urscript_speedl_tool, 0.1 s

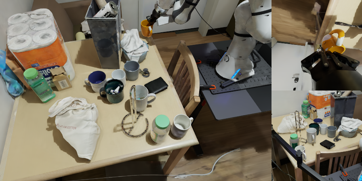R 103 700 1088, -25 87 42, -90 -5 -43, 9. Camera 802, -1 81 59, 100 1 0

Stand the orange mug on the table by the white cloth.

speedl(in_tool([0.001, 0.000, -0.004, 0.00, 0.01, 0.03]), a=5)
rq_move(254)
